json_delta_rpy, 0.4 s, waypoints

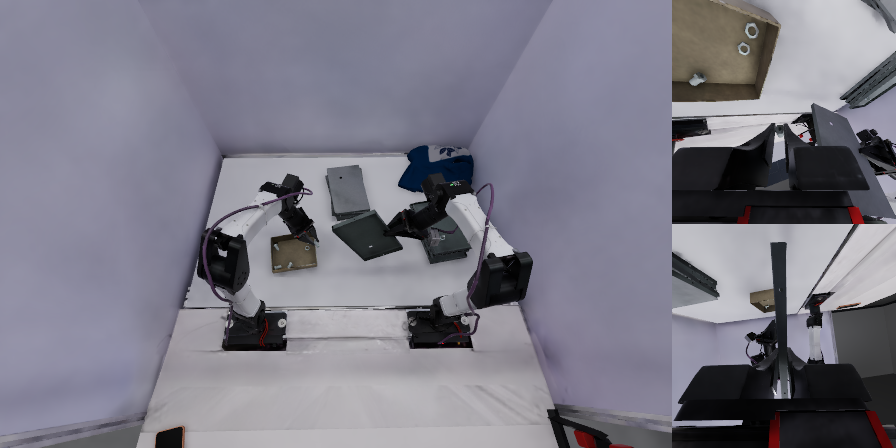R 230 -127 225, -11 63 -77, -99 -4 11, 12. L 252 112 137, -4 -39 -92, 51 -80 32, 15. Camera -167 40 969, 50 -1 -87, -1 -100 0

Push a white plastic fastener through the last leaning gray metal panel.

{"right": {"position": {"x": -9.6, "y": -3.3, "z": 12.7}, "rotation": {"roll": 13.4, "pitch": 3.3, "yaw": -3.0}, "grip": 0.00}, "left": {"position": {"x": 19.2, "y": -68.4, "z": 28.5}, "rotation": {"roll": -12.6, "pitch": -5.4, "yaw": -11.6}, "grip": 0.00}}
